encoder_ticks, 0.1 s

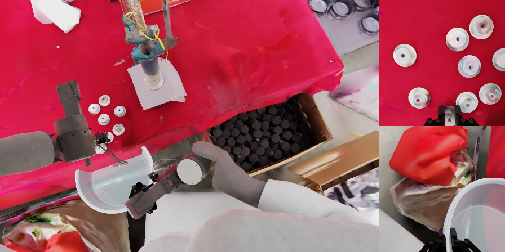R joints 21 3 -72 -68 -18 -2 51, 143 227 -54, -36 68 -64, 81 57 15, 6. L joints 81 114 -38 -120 -140 0 50, 309 322 20, 23 9 -97, 35 -94 0, 14. Camera 107 64 879, 28 1 -96, 2 -100 0
2284,2077,1226,1270,1848,2028,2630,6,2973,3341,1616,682,453,2046,2622,14

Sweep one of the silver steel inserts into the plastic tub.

2284,2077,1226,1270,1848,2028,2630,0,2980,3341,1620,660,459,2023,2632,14
